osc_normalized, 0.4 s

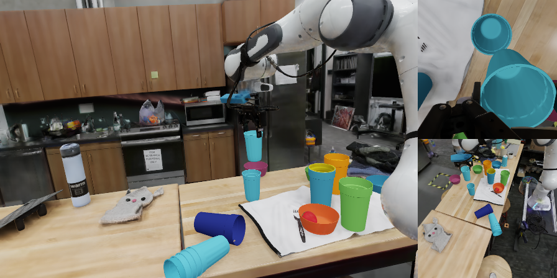R 656 42 260, -2 -2 -100, 96 28 -2, 74. Camera -207 435 493, 94 -23 -24, -26 -96 -9

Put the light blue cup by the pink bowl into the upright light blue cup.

[-0.052, 0.075, -0.021, 0.000, 0.000, 0.000, 0.22]
